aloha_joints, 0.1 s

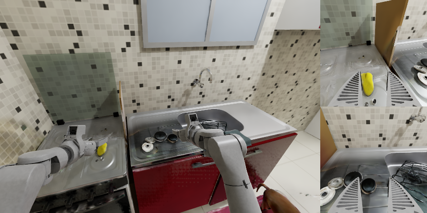R joints -47 2 -13 -128 -2 -74 1, 637 -91 120, 82 18 -54, 21 -98 0, 77. L joints 65 10 -22 -145 -9 74 -15, 543 350 131, 85 0 -53, 0 -100 0, 71. Base. Camera 48 25 616, 87 1 -50, 1 -100 0
[1.140, 0.167, -0.383, -2.530, -0.165, 1.288, -0.257, 0.59, -0.821, 0.032, -0.221, -2.239, -0.043, -1.299, 0.022, 0.64, 0.000, 0.000, 0.000]

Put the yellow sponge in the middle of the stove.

[1.140, 0.167, -0.383, -2.530, -0.165, 1.288, -0.257, 0.60, -0.821, 0.032, -0.220, -2.239, -0.043, -1.299, 0.022, 0.65, 0.008, 0.000, -0.004]
